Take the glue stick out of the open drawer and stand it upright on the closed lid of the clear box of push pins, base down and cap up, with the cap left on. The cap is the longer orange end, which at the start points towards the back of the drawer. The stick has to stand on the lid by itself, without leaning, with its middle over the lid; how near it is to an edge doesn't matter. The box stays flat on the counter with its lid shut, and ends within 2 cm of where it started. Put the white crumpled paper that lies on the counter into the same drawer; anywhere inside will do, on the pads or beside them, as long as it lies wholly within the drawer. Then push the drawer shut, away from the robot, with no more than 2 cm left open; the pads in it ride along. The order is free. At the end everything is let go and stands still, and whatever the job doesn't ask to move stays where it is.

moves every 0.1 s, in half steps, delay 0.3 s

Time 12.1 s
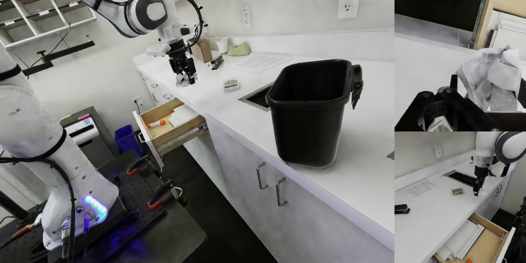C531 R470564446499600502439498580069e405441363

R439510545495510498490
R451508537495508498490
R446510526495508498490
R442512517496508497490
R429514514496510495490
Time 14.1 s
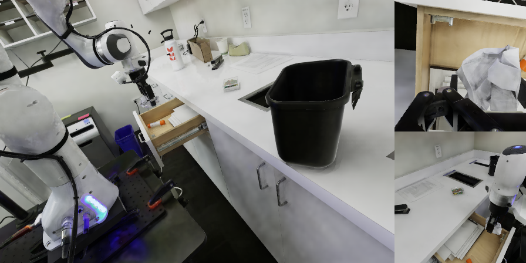C531 R421580456498600501448498585069e397441367

R502594513
R504580513
R506584513
R510588515
R511596519
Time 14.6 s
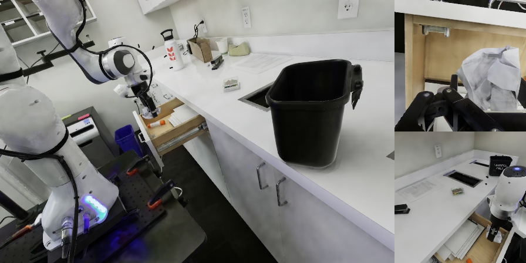C531 R417592455499600500448499585069e402444375

R511578519
R510576522
R511570523
R513566523
R510562520
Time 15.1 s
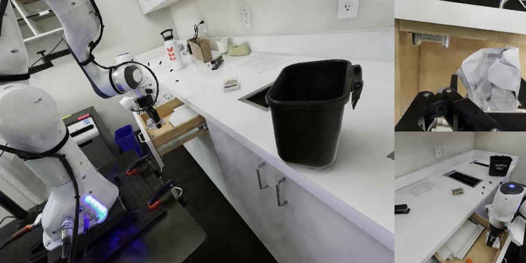C531 R417608454498600500448499586069e408452386

R511546519
R511540519
R511534519
R512532516
R512532516
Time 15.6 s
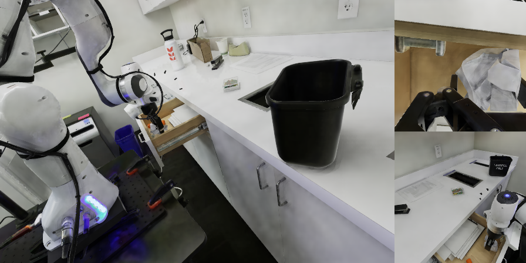C531 R417618454498600500449499586069e410458393

R512532516
R512532516
R512532516
R512526516
R512520516500502496517
